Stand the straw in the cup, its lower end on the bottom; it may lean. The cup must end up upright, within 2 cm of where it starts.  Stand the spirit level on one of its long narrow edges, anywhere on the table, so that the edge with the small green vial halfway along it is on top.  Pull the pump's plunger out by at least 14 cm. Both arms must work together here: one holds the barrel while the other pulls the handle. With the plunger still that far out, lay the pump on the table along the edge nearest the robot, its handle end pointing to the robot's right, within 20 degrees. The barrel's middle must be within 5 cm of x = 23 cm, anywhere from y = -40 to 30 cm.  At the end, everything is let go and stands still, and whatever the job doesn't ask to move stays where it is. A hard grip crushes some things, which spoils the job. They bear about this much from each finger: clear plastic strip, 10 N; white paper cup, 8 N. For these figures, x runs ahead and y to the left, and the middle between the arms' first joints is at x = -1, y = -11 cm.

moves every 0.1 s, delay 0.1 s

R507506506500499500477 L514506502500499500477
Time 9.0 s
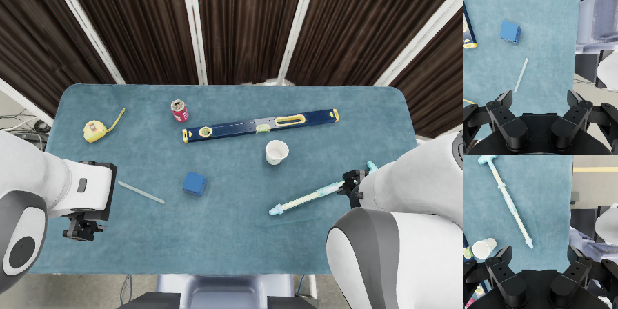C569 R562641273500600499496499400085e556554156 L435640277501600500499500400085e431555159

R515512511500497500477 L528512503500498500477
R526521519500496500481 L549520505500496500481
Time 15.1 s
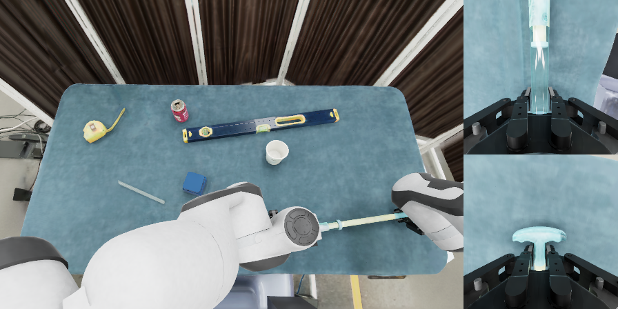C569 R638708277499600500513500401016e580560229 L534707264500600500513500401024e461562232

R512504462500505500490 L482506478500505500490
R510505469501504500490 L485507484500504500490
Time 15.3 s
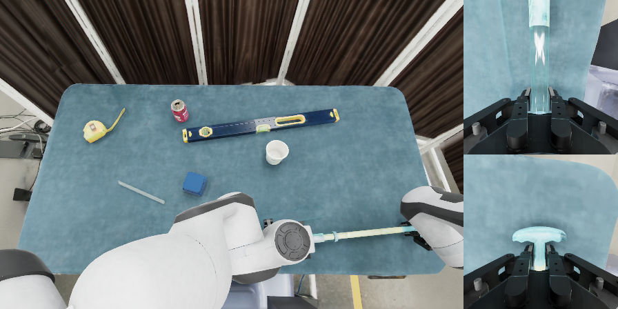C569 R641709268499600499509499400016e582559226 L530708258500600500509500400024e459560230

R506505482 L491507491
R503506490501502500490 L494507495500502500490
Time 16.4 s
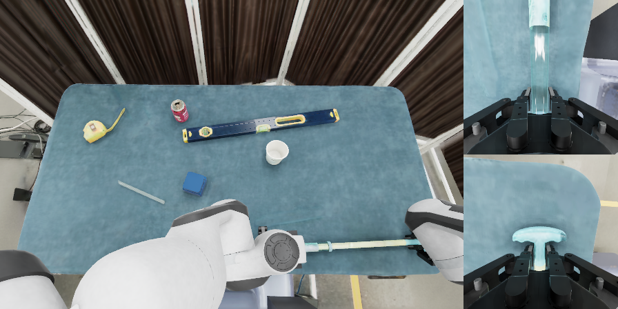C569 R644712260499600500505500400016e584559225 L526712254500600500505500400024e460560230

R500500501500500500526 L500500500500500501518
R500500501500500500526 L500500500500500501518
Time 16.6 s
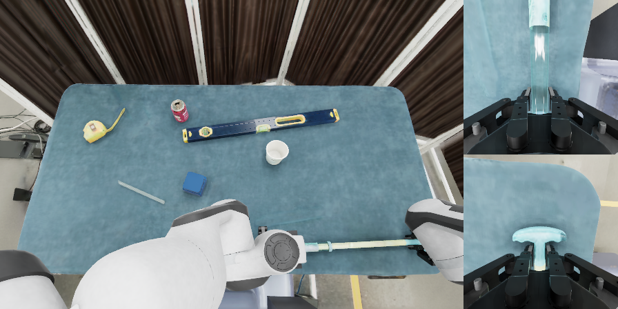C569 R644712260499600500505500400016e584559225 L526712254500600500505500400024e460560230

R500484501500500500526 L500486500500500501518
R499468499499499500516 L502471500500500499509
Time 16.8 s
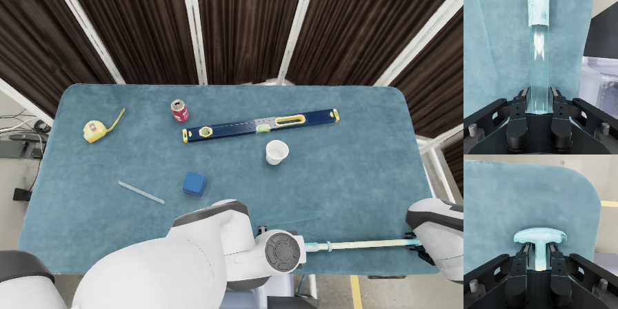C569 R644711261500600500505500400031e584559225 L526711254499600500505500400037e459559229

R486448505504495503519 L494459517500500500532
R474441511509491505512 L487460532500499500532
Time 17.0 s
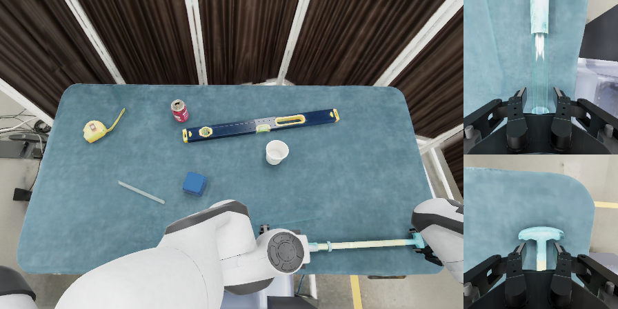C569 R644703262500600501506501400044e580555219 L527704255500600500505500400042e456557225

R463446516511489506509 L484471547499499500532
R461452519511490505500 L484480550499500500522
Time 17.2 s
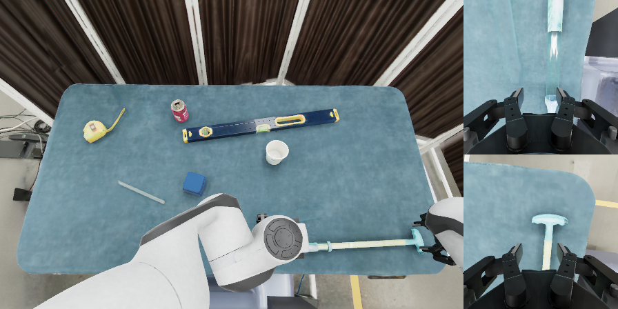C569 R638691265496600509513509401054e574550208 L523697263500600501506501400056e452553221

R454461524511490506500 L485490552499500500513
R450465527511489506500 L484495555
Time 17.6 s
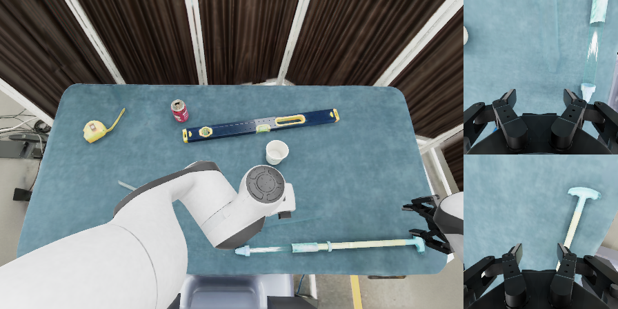C569 R620674276486596523526526407054e564547191 L516692285500600500507500400074e449555226

R445478529511489505500 L485500555
R445477529511489506500 L485499555499499501500
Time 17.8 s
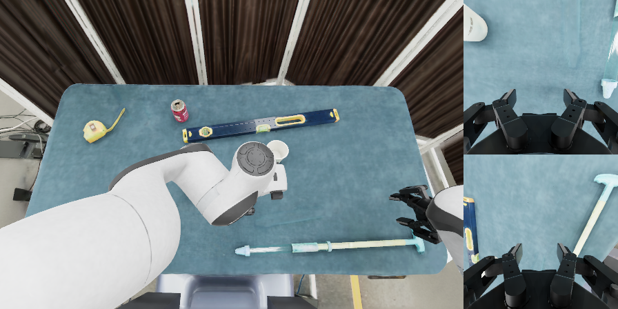C569 R609669282481594529533534412054e562547186 L513692297500600500507500400074e448557232

R446476530512490506500 L484501556
R446476529512489506500 L484502557
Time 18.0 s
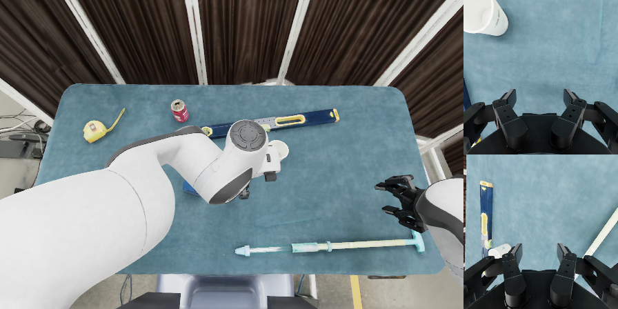C569 R598664289475590535538543418054e561547182 L509692308500600500508500400074e447560237

R446477529511489505500 L484508556
R446477529511490505500 L485514554
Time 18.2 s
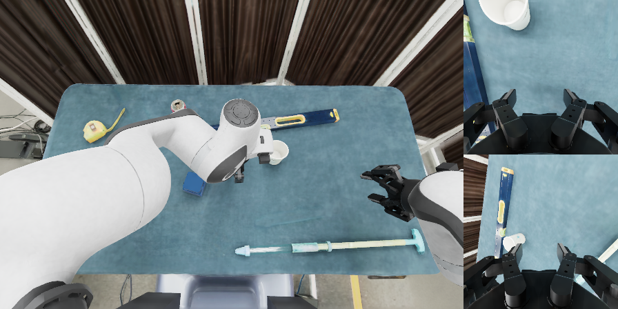C569 R587659295468586541542551425054e561547179 L506693320500600500508500400074e446564243

R454482526510491505500 L489519544
R461487521508492504500 L491520535
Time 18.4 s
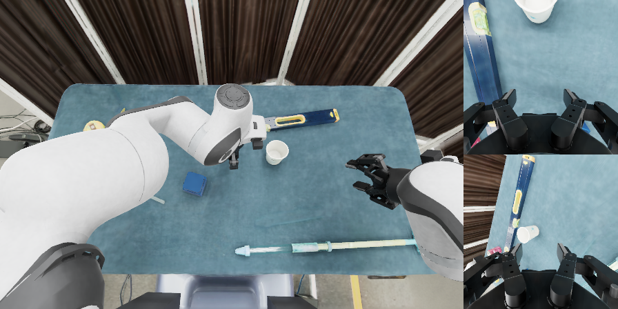C569 R576654301462581544545558432054e562547178 L502696330500600500508500400074e446569249

R476493513505495503500 L495514521
R483495510504497502500 L497509515
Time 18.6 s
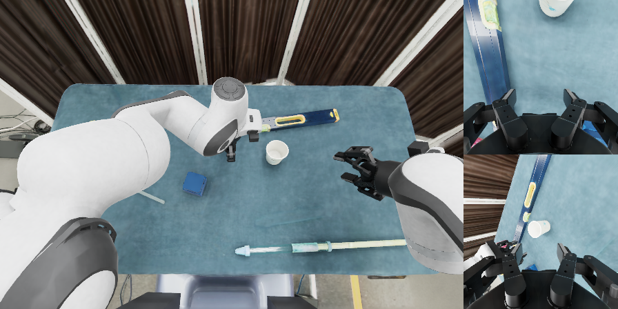C569 R569652305458578547547562438054e563547179 L501701337500600500508500400074e446573254

R493499504 L499504506
R497501500 L500501502
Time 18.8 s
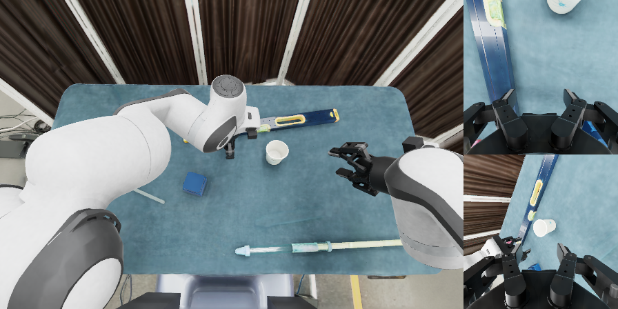C569 R567651307457576548547565440054e563547179 L500702339500600500508500400074e446575255

R500502499
hold
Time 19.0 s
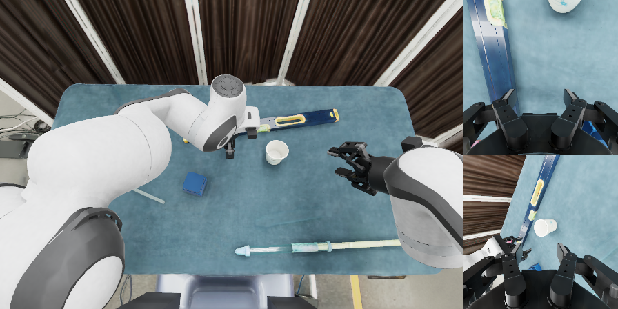C569 R567651307457576548547565440054e564547180 L500702339500600500508500400074e446576256

hold
hold
hold
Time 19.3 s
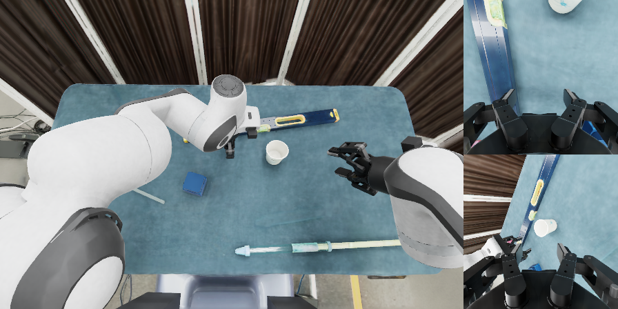C569 R567651307456576548547565440054e564547180 L500702339499600500508500400074e446576256

hold
hold
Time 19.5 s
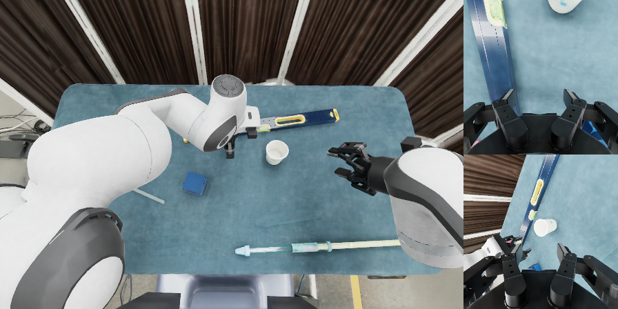C569 R566651307456576548547565440054e564547180 L500702339499600500508500400074e446576256

hold
R497494503500499500500 L508498510500498500500
R494488506501498500500 L516495520
R485489516503494502500 L529497536500496500500
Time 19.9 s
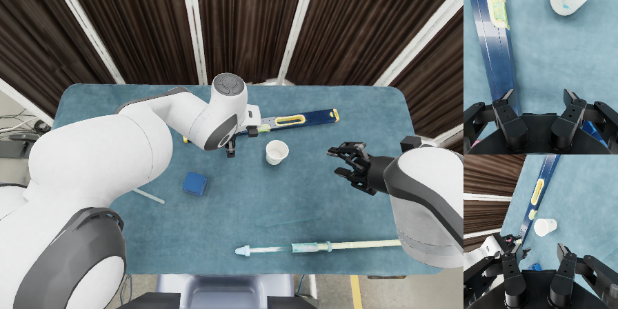C569 R566650307456576548548565441054e564547180 L502701341500600500509500400074e447577256

R478495522504491503500 L535501543500495500500
R479503523504491503500 L532504541500496500500
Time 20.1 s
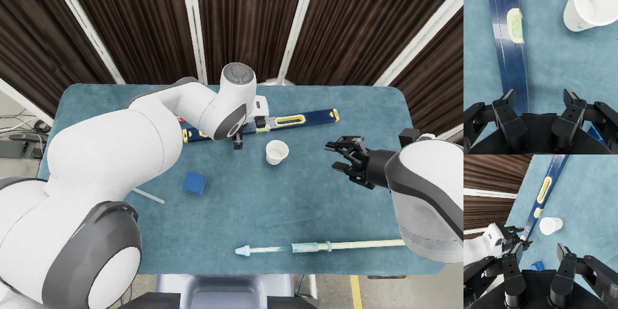C569 R562647310452574547550567445054e564547182 L508700348500600500512500401074e450583259

R485504521504493502500 L527504534499497500500
R491501512503496502500 L516502522
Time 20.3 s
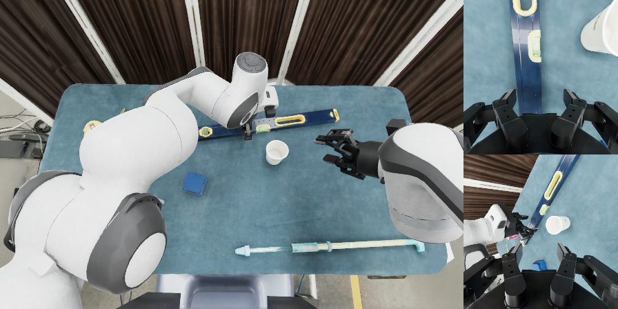C569 R558649315448572546553569450054e564547188 L515701356500600500514500401074e455591263

R494501507502498501500 L510503516500498500500
R497502504 L504504507
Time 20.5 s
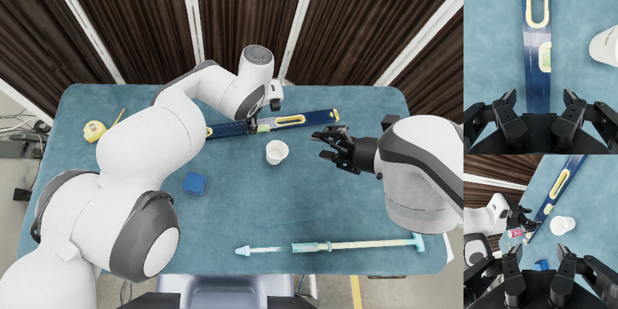C569 R556649317446571546553570453054e564547190 L518702360500600500515500401074e458597265

R498500502 L501502503
hold
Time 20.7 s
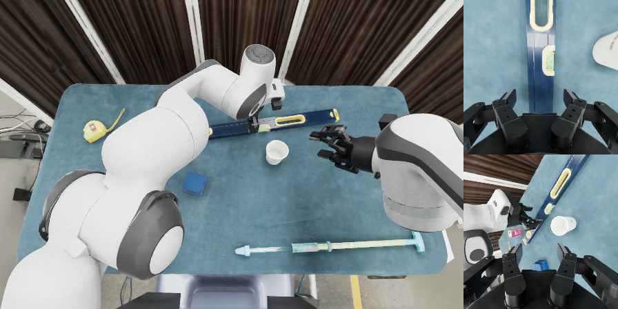C569 R556649318446571545554571454054e564547191 L519702361500600500516500401074e458598266

hold
hold
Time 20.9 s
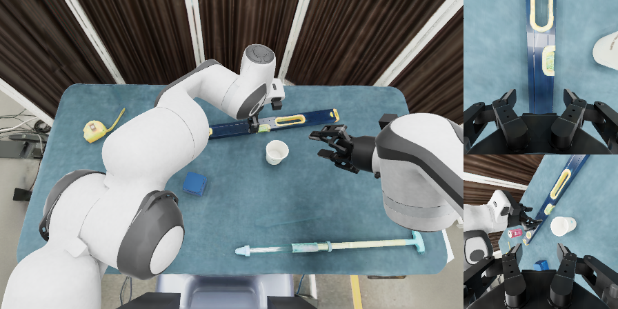C569 R556649318446571546553571453054e564547191 L519702361500600500516500401074e458599266

hold
L502514500
L506527499
L506530500
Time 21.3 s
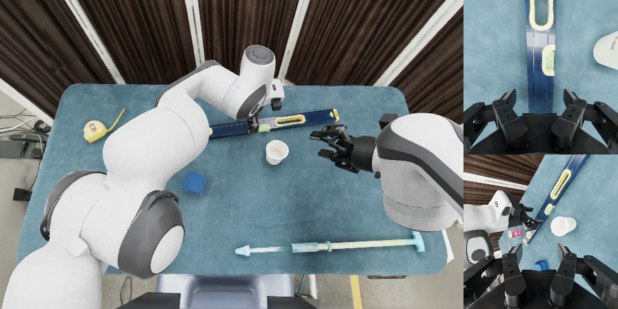C569 R556649318446571546553571454054e564547191 L519705361500600499516499401074e459600266

L503521502
L499505503
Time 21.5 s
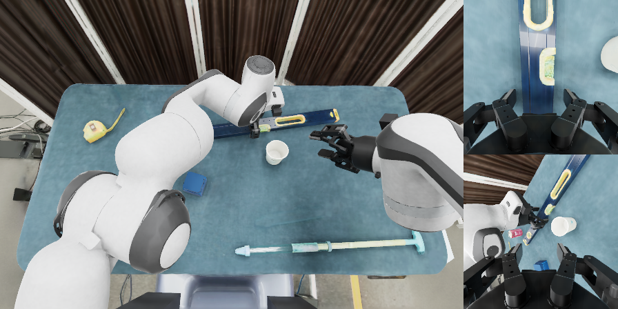C569 R556649318446571546553571454054e564547191 L520712361500600499516499401074e460604267

L499502502
L500503500500500500460
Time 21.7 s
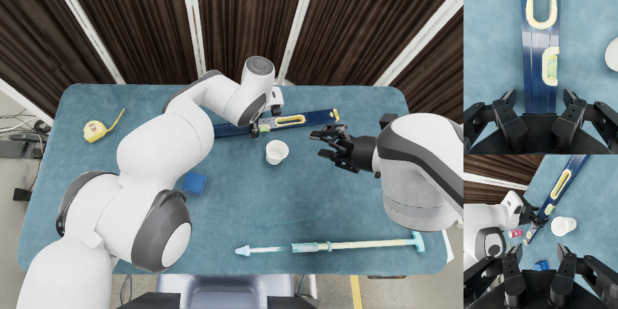C569 R556649318446571546553571454054e564547191 L520712361500600500517500401074e460605267

L500503501500500500460
L500501502500500500460
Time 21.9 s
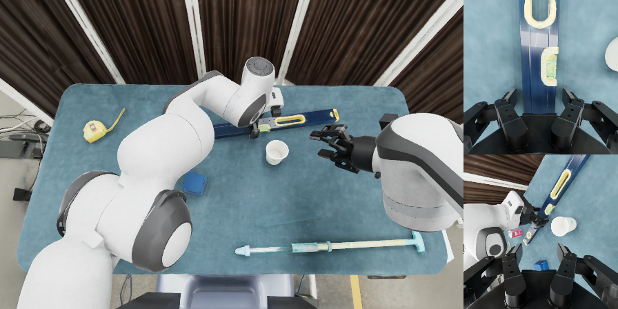C569 R556649318446571546553571454054e564547191 L520713361500600499517499401065e460605267

L500501501500500500460
L500501500500501500460
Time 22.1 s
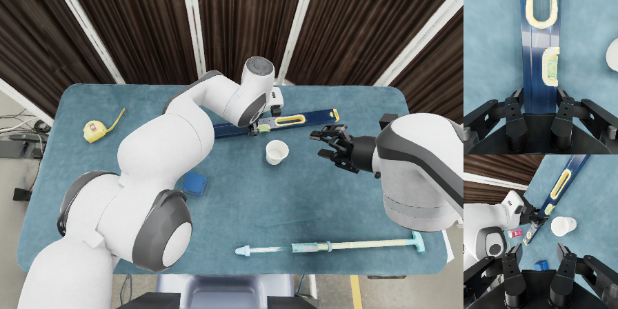C569 R556649318446571546553571454054e564547191 L520713361500600499517499401048e460605267

L500501500500501500460
L500501500500501500460
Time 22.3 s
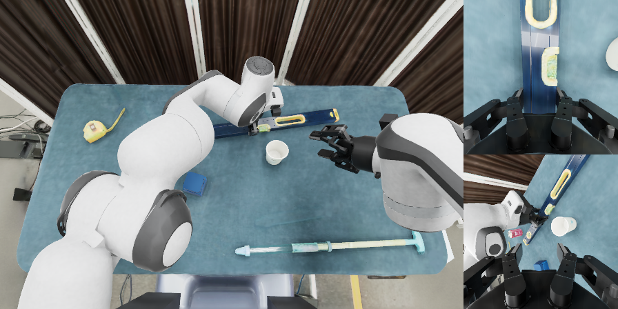C569 R556649318446571546553571454054e564547191 L520713361500600499517499401046e460605267

L500501500500500500460
R494503506 L499487499
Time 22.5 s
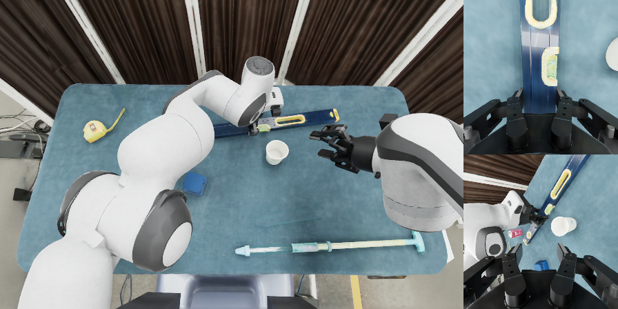C569 R556649318446571546553571454054e564547191 L520713361500600499516499401046e460605267

R487505511 L497474497
R479510519 L490464490493494496490
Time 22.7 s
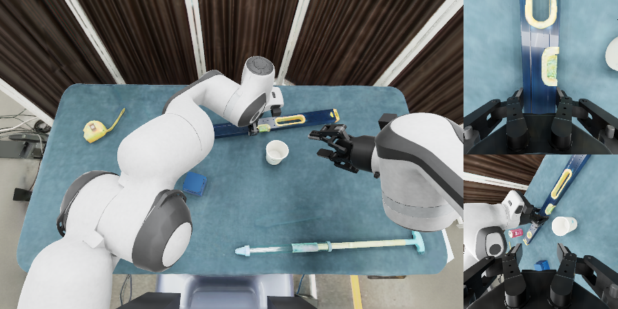C569 R555649319446570546553571454054e564547192 L520711361500600500516500401046e460604267

R475512524 L485464484486487492490
R475512525 L480472483483484490490
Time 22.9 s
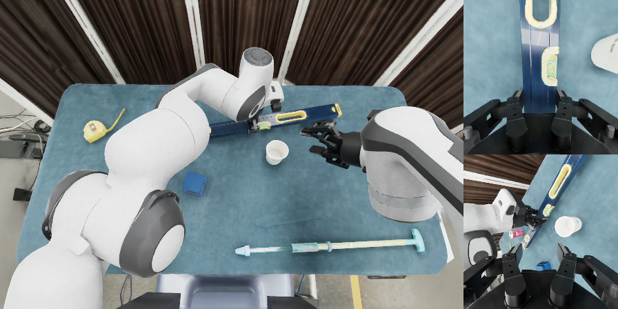C569 R550651322446571546553571454054e562547197 L518703359503600493522493403046e457599266

R476511525 L481477483484485490490
R476510524 L485474479483485491490
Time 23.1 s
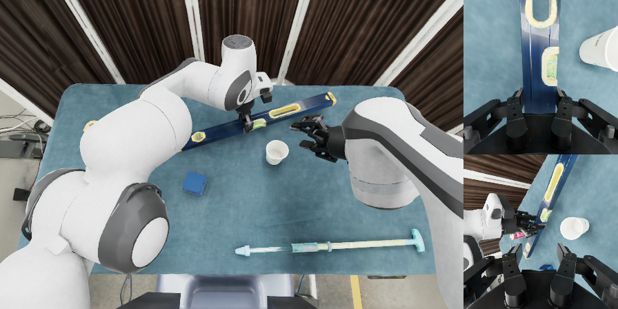C569 R545654327446571546553571454054e560547203 L513699356512598483532480408046e452596267

R475510524 L484471479483485491490
R475511524 L481472481484485491490
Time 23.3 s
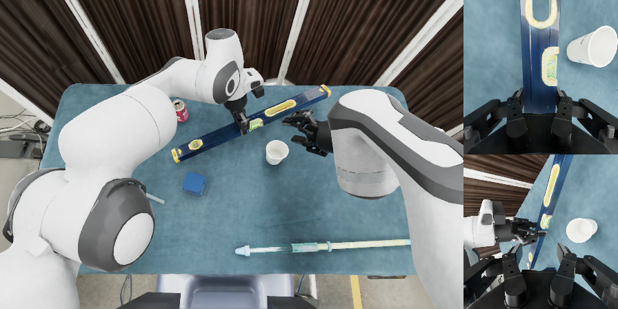C569 R539656331446571546553571454054e558548208 L510694352520594472540466415046e447594267

R475511524 L482474480484484490490
R476511524 L483474480484484490490
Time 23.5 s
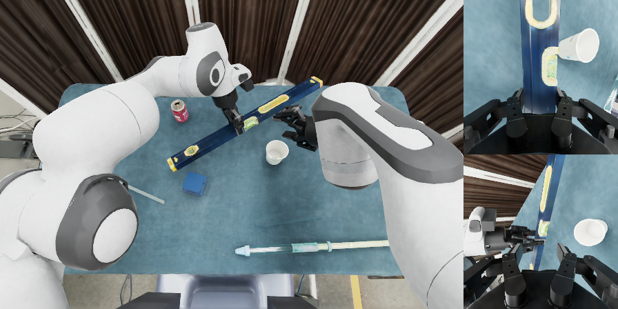C569 R534658336446571546553571454054e555549213 L506689348530589465547454424046e442591267

R475511525 L484472480484485490490
R475511525 L485475483486487492490
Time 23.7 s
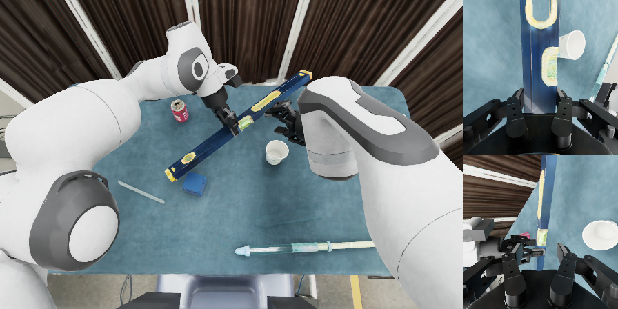C569 R529660340446571546553571454054e553551218 L502685344540582459551443436046e436588266

R475511525 L488479485488489493490
R478517522 L494486490492493495490
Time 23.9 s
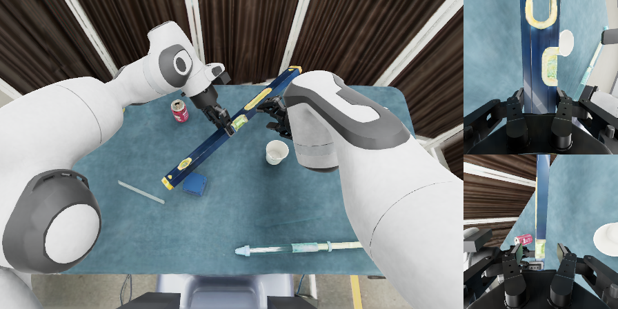C569 R524662345446571546553571454054e550553223 L498680341548575455554434447046e432586264

R480523519 L497489493495495496490
R482527517 L500492497498498499490
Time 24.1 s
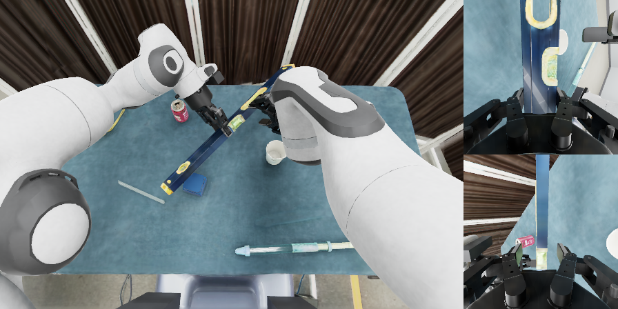C569 R519666349446571546553571453054e548556228 L497679340552571454554430453046e430585264

R482525518 L501493498
R486516515 L502496499
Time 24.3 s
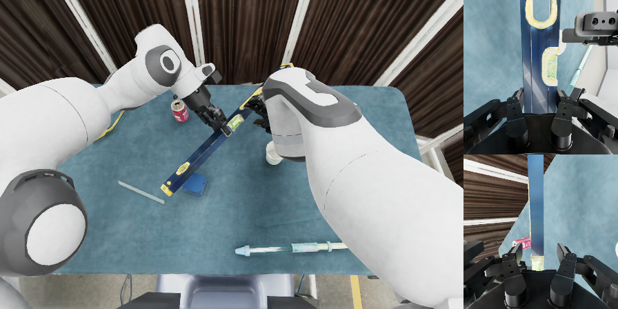C569 R516671352446571545553571453054e545559233 L497678339553571454554429454046e429584263

R491512510 L501497500
R497506505 L500497500
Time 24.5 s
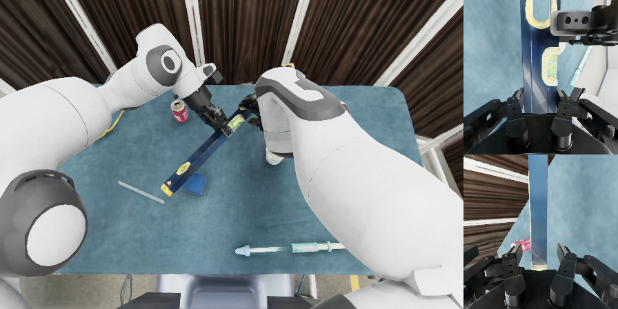C569 R513675355446571545553571453054e543561236 L497678339553571454554429454046e429584263

R498503504 L500497500
R499502503500500500460 L500497500
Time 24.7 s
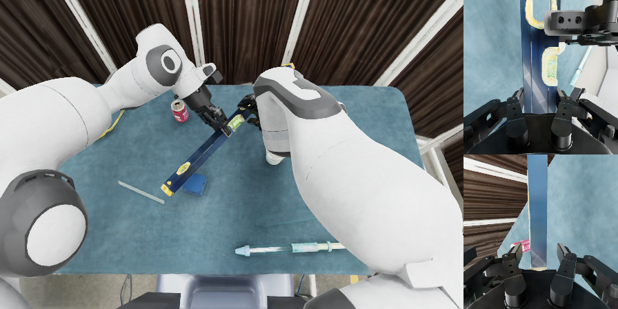C569 R512676355446571546553571453054e543562237 L497678339553571454554429454046e429584263

R499502502500500500460 L500498499
R499502501500500500460
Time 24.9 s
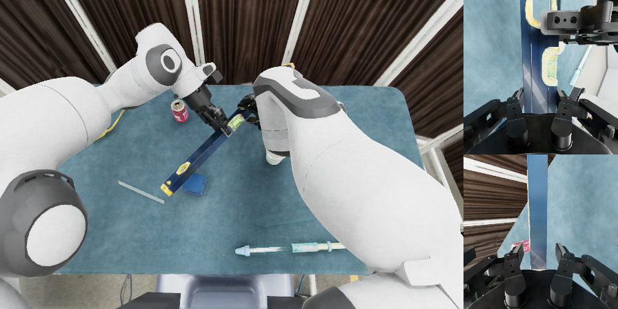C569 R512676356446571546553571453045e543562238 L497677339553571453554429454046e429584263

R499501501500500500460
R499501502500500500470
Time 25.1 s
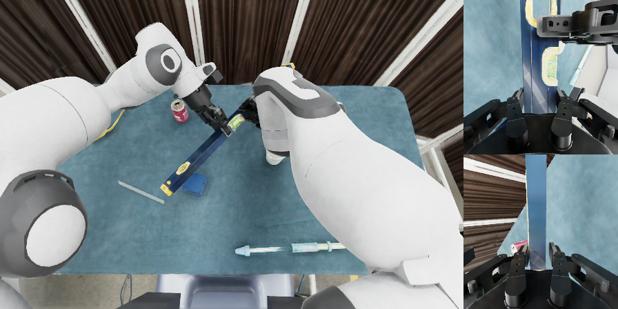C569 R512676356446571546553571453026e543562238 L497677339553571453554429454046e429584263

R500502501500500500478
R500502501500500500478
